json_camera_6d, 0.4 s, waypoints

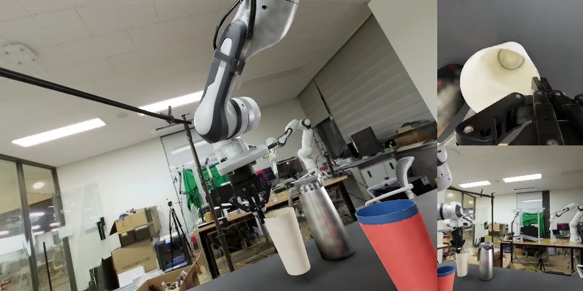R 118 196 578, 43 88 -19, -90 43 -6, 3. Camera 272, -32 -92 21
{"arm": {"position": [0.118, 0.196, 0.578], "rotation": [-0.029, -0.192, -0.981, -0.903, 0.426, -0.056], "gripper": 0.003}}

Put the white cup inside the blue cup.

{"arm": {"position": [0.095, 0.085, 0.532], "rotation": [-0.037, -0.216, -0.976, -0.900, 0.432, -0.062], "gripper": 0.000}}
